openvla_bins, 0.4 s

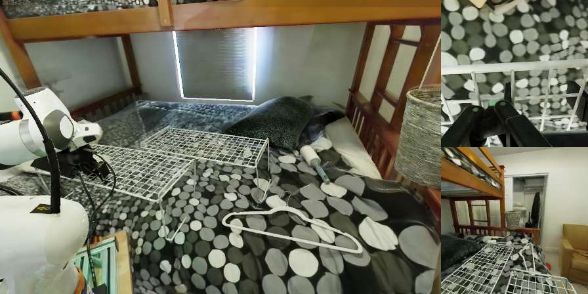R -427 113 763, 11 73 68, -93 -16 32, 57. Camera 626, -5 -87 -49

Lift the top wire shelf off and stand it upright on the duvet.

128 129 128 128 128 128 50
